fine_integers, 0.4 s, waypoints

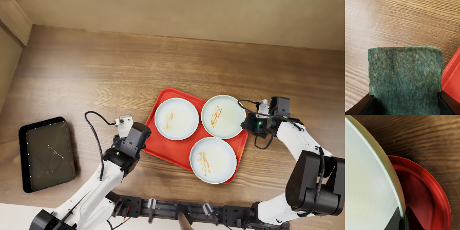R 349 -226 29, 25 34 -90, -23 -89 -40, 3. L 255 220 81, 55 22 -81, 36 -93 -1, 45. Camera 74 51 924, 31 2 -95, 9 -100 1
34896,-22647,2907,-27105,3928,-2891,325,25545,22031,8059,-28252,-5213,-9218,4483

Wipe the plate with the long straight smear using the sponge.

34913,-22644,2866,-27090,3996,-2888,0,26726,21953,9649,-28057,-5461,-10033,3502
